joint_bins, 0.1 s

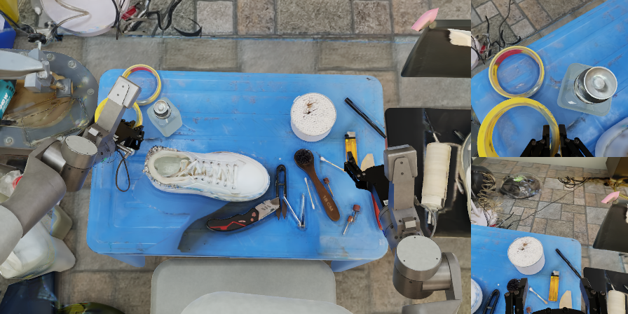R joints -35 10 2 -120 3 27 6, 373 -232 209, 83 12 -55, 15 -99 0, 70. L joints -36 46 78 -72 -59 19 0, 475 236 51, 49 -30 -82, -53 -85 0, 12. Camera 104 20 1281, 24 0 -97, 0 -100 0

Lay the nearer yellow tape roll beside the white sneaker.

128 128 128 128 128 128 128 255 129 132 128 121 127 129 131 0
